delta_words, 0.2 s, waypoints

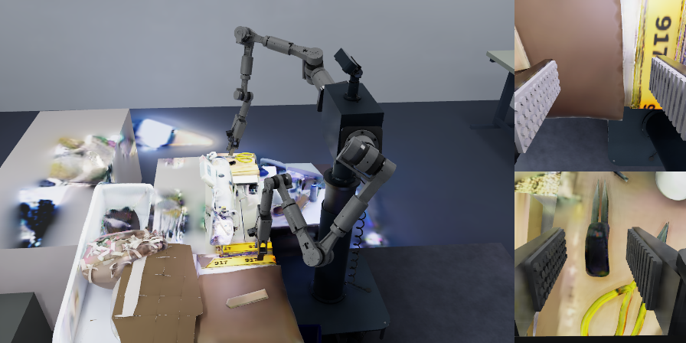R -146 1276 2061, -33 94 -9, -26 0 97, 41. L 6 1247 1270, -11 99 -2, -14 0 99, 59. Camera 1365, 0 56 83, 100 0 0

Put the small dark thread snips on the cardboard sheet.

R left 1 up 7 tipaway 0 open 1 L right 1 down 1 away 1 tipaway 0 open 2
